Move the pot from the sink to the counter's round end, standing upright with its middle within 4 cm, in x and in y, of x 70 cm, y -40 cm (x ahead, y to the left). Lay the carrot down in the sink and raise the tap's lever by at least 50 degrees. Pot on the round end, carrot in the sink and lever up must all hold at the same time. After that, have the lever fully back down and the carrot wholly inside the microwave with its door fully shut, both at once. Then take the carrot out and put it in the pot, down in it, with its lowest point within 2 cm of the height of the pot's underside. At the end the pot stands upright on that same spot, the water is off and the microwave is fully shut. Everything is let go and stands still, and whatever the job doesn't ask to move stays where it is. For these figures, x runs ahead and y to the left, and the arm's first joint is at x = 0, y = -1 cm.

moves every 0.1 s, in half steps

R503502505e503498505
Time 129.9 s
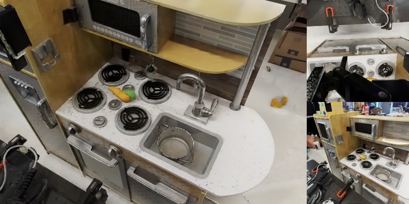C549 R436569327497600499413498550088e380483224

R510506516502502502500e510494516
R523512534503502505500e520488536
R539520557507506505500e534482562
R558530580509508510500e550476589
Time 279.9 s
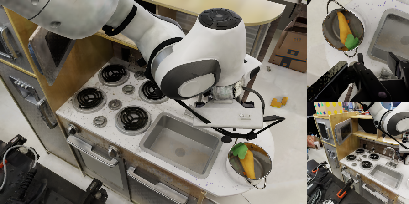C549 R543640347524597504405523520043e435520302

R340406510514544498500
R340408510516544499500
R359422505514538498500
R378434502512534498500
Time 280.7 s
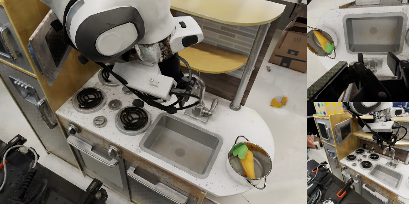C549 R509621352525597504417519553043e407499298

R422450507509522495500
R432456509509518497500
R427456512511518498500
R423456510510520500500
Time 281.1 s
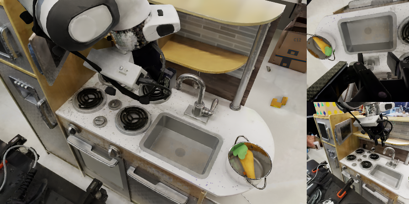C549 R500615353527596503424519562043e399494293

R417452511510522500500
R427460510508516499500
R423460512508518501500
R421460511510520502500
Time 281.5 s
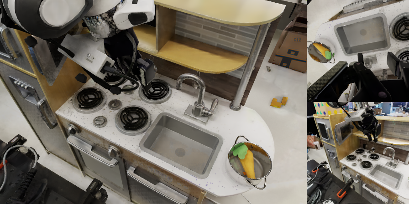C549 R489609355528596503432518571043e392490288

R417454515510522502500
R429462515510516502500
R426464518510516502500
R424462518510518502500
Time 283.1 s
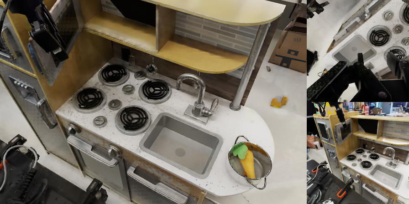C549 R445591361526597500467509594043e359490271

R420448542511522496500
R433452538511518496500
R432458546511518496500
R427466551513522496500
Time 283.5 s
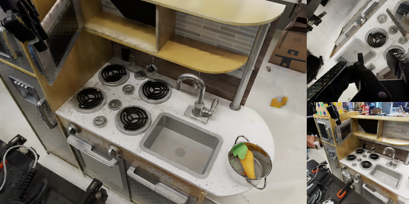C549 R435587365527596499478507597043e351493270

R418470557513524496500
R430476553511518496500
R429494559511518496500
R433508562511518498500
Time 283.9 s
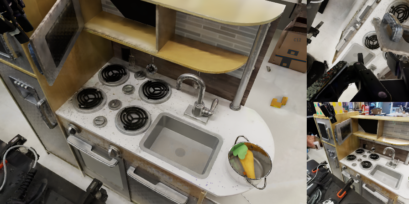C549 R425586370528596499490504599043e346497270

R437516565510518500500
R452512557508512499500
R469516552506508499500
R480520547506502499500
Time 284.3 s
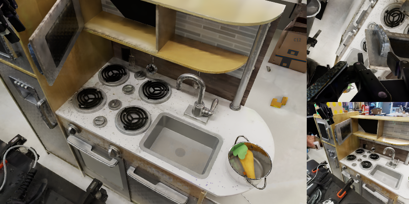C549 R418589374528596498497503600043e343500272

R484522546
R487520544506498501500
R487516542506498499500
R489510543508498499500
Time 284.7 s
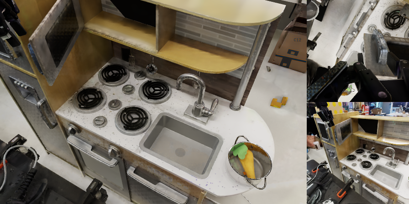C549 R416593375528596497498504600043e342502275

R491510541508498499500
R491512541508498499500
R493514543508498499500
R493512541510496500500
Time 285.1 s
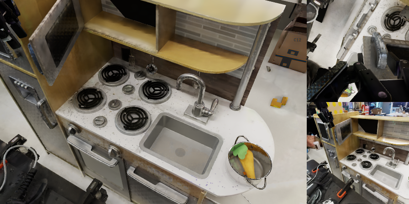C549 R416595376527596496498504600043e342503276

R495506542511496498500
R496502538511496498500
R496500536509496497500
R496500536508496499500
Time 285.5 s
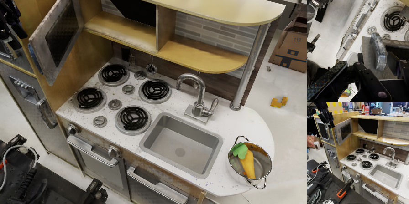C549 R415596377528596497498504600043e342503277

R496498536508496499500
R497498530508496499500
R501498520504496499500
R500500510
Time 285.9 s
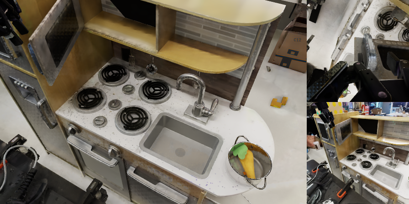C549 R415596381528596501498500600043e341504278

hold
hold
hold
hold
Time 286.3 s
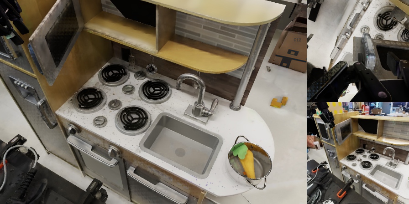C549 R415596381528596501497500600043e341505278

hold
hold
hold
R506520499
R514542500
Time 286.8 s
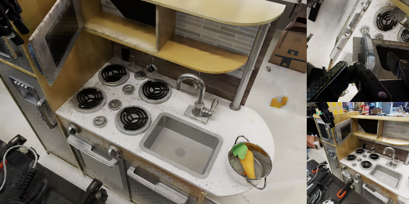C549 R415596382528596501496500600043e341505279

R522558500
R527566496
R523554496
R519542495
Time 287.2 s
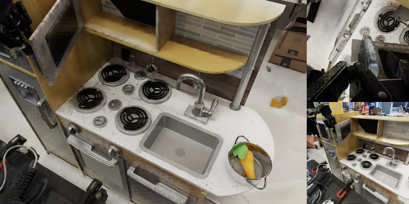C549 R419605382527596501496500600043e342507283

R509524495
R505512497
R501506496
R501504496
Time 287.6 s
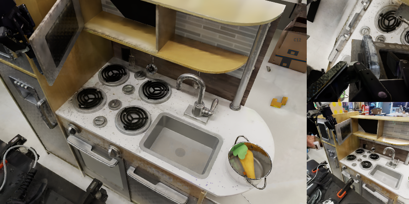C549 R419606382528596501496500600043e342507284

R501504496500502500460
R499504496500502500460
R501504496500500498460
R501504496500500498470
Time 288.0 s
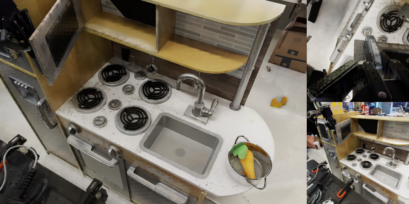C549 R420607381527596500497501600020e342507284

R497500506502500498479
R495496503502500498481
R495496503502500498481
R495496503502500498481
R495496503
R495496503
R495496503
R495496503
R525496498503490496490
R554496495503478496490
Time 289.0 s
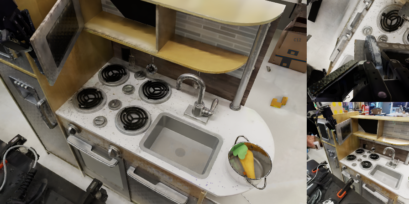C549 R421607380528596500495501600019e343507284

R580496493503470494490
R592496495503466496490
R579496499504470501490
R578496505504470503490
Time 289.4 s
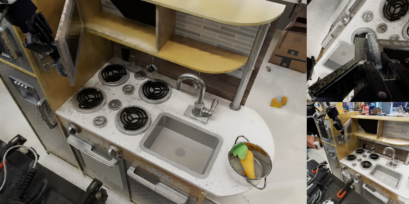C549 R435607380533594505480502598019e346506287

R578496507503468505490
R569496509503470505490
R573496514503470505490
R574496518503468505490
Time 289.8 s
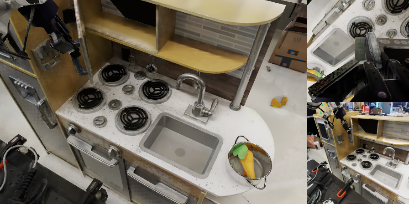C549 R448607381533594511465502594019e354503291

R568496517501472504490
R573496524501470504490
R576496529501470504490
R570496530503472505490
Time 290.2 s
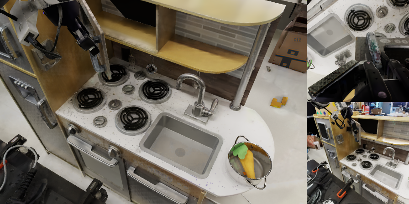C549 R459607385532593516451502587019e364501296

R573496536503470505490
R576496541504470503490
R569498540504474503490
R570498546504472503490
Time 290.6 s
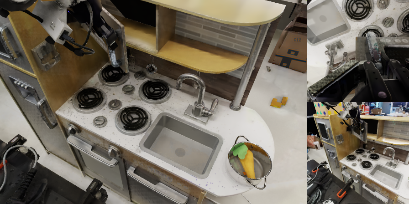C549 R470607390529593521437502578019e376501300

R571498552504472503490
R565498549504474501490
R564498557504474501490
R561498559504474501490
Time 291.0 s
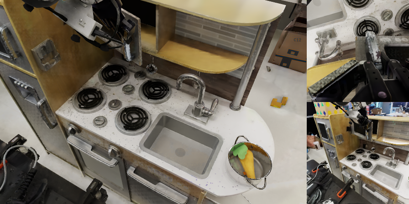C549 R479607397526593527427501568019e386503304

R557498558504476501490
R545498546502482500490
R538498543500486500490
R532498540500488500490
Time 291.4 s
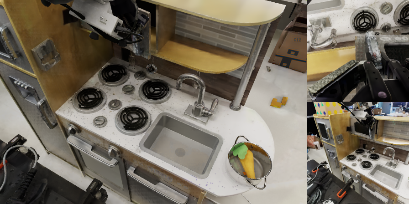C549 R485607403523592531420500560019e392505307

R530498537500488500490
R527500535500490500490
R523500532500492502490
R520500528500494502490
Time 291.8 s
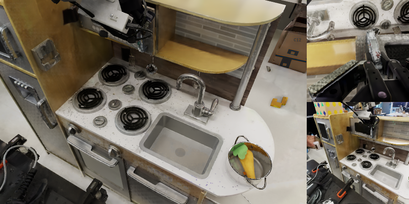C549 R488607407522592533417500555019e396508308

R518500525500494502490
R516500525500494502490
R516500525500494502490
R513500520
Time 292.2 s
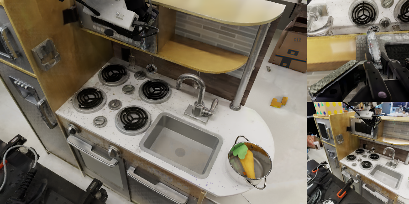C549 R490607409521592534415501552019e397509310

R510500516
R508500511
R507500509
R505500507
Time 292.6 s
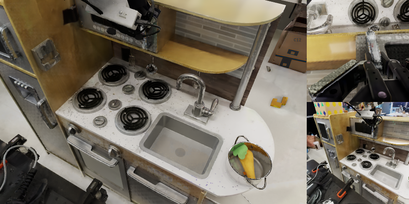C549 R491607410520592534414500552019e398510310

R505500507
R505500507
R505500507
R505500507
R500500500500504500529
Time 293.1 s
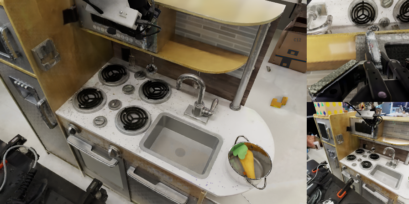C549 R491607410520592534414500551019e399510310

R495500493500506500529
R495500493500506500529
R493498493500506500520
R479490468500506500511
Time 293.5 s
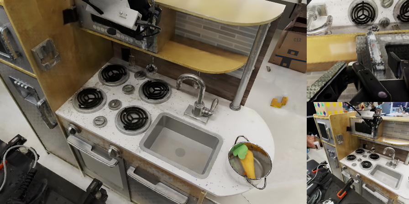C549 R491607410520592533415500552047e398510310

R465482444
R451474425500504500519
R439468417500504500519
R434468418500502502516
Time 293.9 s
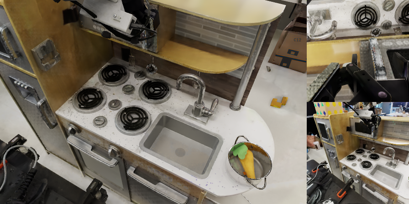C549 R489605404522592533416501554064e395506307

R441474428500500502507
R446480434498498502520
R455484440498498502521
R460486447498498502518
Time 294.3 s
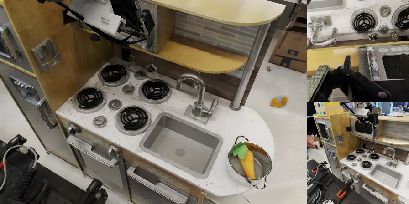C549 R484603398521592533416500554084e393500301

R463486451498498500508
R465486456
R468488462
R467490464
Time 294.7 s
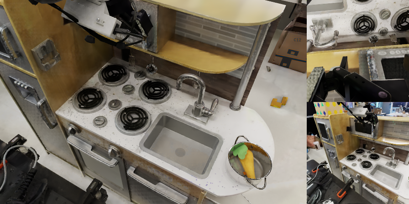C549 R482601394521592533416500554088e392497298

R467490464
R469492465
R473492469
R474494473
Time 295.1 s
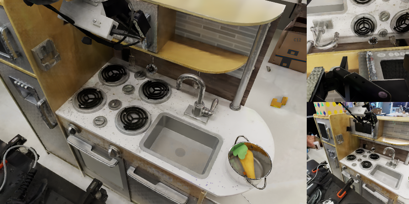C549 R481601393521592533416500554088e391496296

R477494478
R479496478
R479496480
R479496480
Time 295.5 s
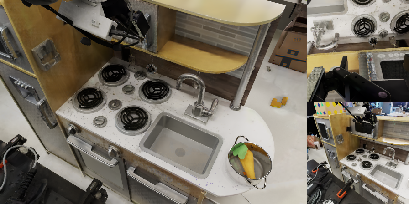C549 R480601392521592533415501553088e391495295

R480496485
R486496488
R493496493
R501498496
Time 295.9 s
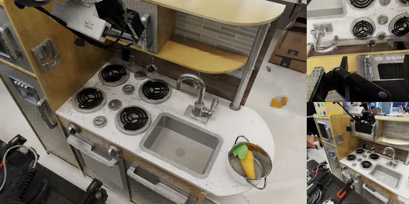C549 R478600390521592533415500553088e391493292

hold
R504500503
R503502505
R503502505
R503502505
R503502505
R503502505
R503502505
R503502505
R503502505
R503502505
R504502503
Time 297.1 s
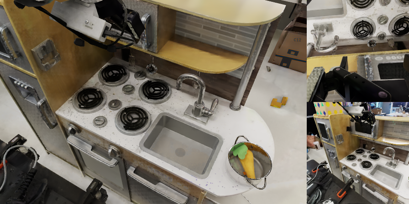C549 R478600390521592533415500553088e391493292

hold
hold
hold
hold
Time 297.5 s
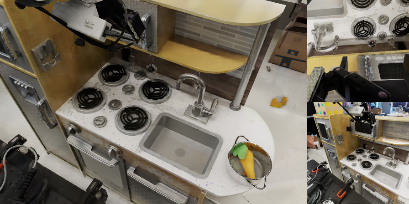C549 R478600390521592533416501554088e391493293

hold
hold
hold
hold
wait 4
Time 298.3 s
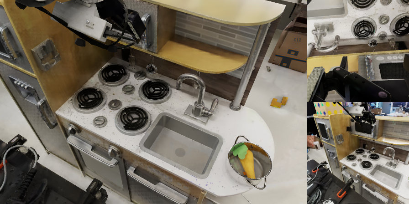C549 R479600390522592533416501554088e391493293

hold
hold
hold
hold
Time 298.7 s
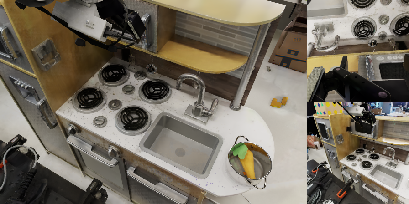C549 R479600390522592533416501554088e391493293

done
